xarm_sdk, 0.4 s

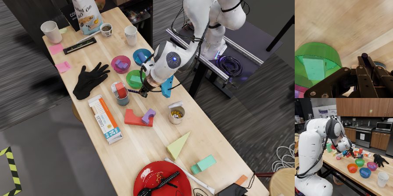R 613 -9 58, 26 -34 -90, 82 58 2, 9. Camera 922 392 962, -30 -34 -89, -74 67 -1
arm.set_servo_cartesian([613.1, -9.3, 57.8, 178.6, 25.4, 124.7])
arm.set_gripper_position(91)

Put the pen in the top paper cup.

arm.set_servo_cartesian([603.5, -10.5, 66.2, 180.2, 24.8, 125.9])
arm.set_gripper_position(1)
